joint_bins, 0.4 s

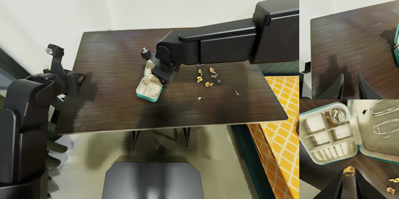R joints -79 18 106 -92 -84 -24 70, 543 -32 70, 4 -2 -100, 80 -59 4, 20. L joints -1 -20 10 119 29 -12 -65, 518 266 126, 79 -21 -57, -26 -97 0, 24. Torso joints 100. Base. Camera 218 26 486, 50 0 -86, 1 -100 0

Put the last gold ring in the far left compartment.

127 101 130 157 131 157 129 22 128 128 128 128 128 128 128 62 128 128 128 128
